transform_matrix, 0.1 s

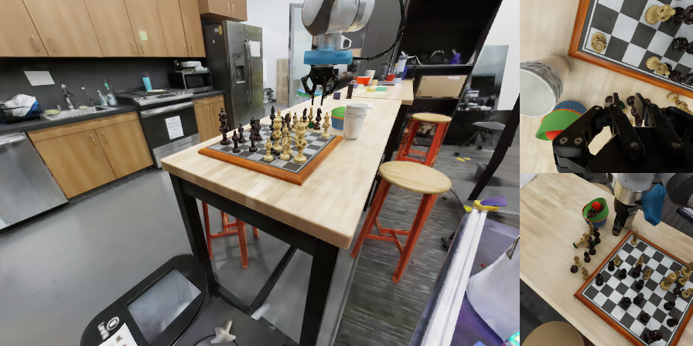R 584 -259 132, 10 -10 -99, 84 54 3, 30. Camera 152 424 271, 65 -58 -49, -67 -74 -3
matrix: -0.532 0.841 0.102 0.584 0.835 0.541 -0.101 -0.259 -0.140 0.032 -0.990 0.132; gripper: 0.030

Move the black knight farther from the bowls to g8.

matrix: -0.399 0.910 0.113 0.655 0.875 0.415 -0.249 -0.299 -0.273 0.000 -0.962 0.120
